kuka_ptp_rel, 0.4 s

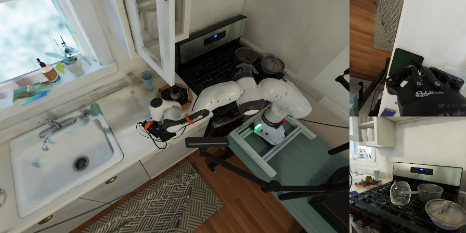R joints 72 57 -16 -68 15 123 128, 669 -359 16, 0 0 -100, 31 -95 0, 14. Camera 867 132 1056, -28 -44 -85, -84 54 0

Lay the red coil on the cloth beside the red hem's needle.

PTP_REL {A1 -1.90, A2 -10.34, A3 -0.10, A4 -10.60, A5 -2.13, A6 0.67, A7 -18.71}
GRIP(0.1)
